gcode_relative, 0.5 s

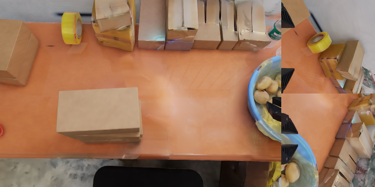R 358 -361 160, 62 47 -63, 61 -80 0, 22. L 438 506 254, 62 -51 -60, -65 -76 -2, 80. Camera 153 44 801, 32 2 -95, 5 -100 0

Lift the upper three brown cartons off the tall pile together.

T1 G91 G1 X-8.5 Y72.8 Z1.6 A-3.2 B1.8 C12.9 S0.0
T2 G91 G1 X-37.6 Y-41.6 Z-29.7 A0.8 B0.9 C-8.5 S79.6
